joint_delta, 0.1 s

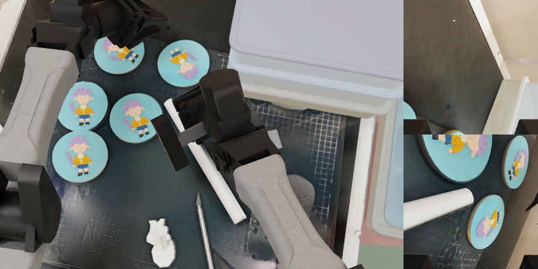R joints 31 137 108 -16 -6 -96, 555 54 54, 54 45 -71, 55 45 70, 30. L joints 4 153 138 -28 27 -58, 648 180 67, 67 -42 -61, 44 -44 78, 28. Camera 216 16 893, 28 5 -96, 19 -98 0

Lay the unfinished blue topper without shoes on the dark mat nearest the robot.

R506505502511502504499 L498508490505495504501
